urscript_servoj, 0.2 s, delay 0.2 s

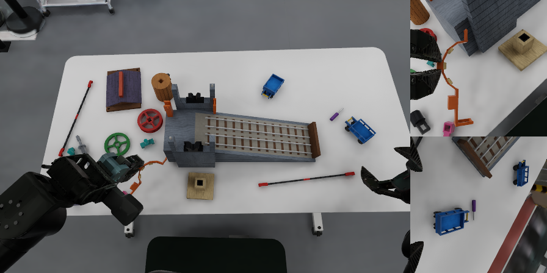R joints 12 -12 -36 -109 24 17 62, 419 -458 78, 76 18 -62, 45 -84 30, 95. L joints 7 61 -13 -135 -45 2 -68, 369 213 114, 38 -22 -90, -64 64 -43, 11. Camera 146 -4 860, 39 4 -92, 2 -100 -4
servoj([0.2050, -0.2024, -0.6322, -1.9046, 0.4247, 0.2965, 1.0799]) # right
rq_move(0) # right
servoj([0.1195, 1.0564, -0.2350, -2.3586, -0.7870, 0.0264, -1.1788]) # left
rq_move(225) # left

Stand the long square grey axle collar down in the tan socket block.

servoj([0.1559, 1.1223, -0.2977, -2.4501, -1.0464, -0.0625, -1.0859]) # left
rq_move(255) # left
